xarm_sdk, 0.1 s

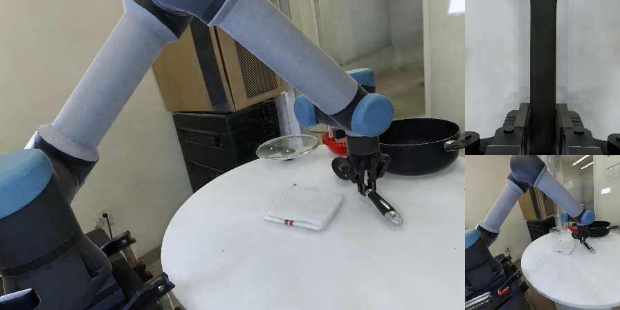R 684 -129 32, 0 0 -100, 82 -58 0, 15. Camera 47 -517 438, 52 79 -32, 77 -59 -23
arm.set_servo_cartesian([683.7, -129.0, 32.2, -179.9, 0.0, 54.7])
arm.set_gripper_position(150)

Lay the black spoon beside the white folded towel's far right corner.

arm.set_servo_cartesian([683.2, -129.1, 31.1, -179.8, 0.0, 54.8])
arm.set_gripper_position(38)
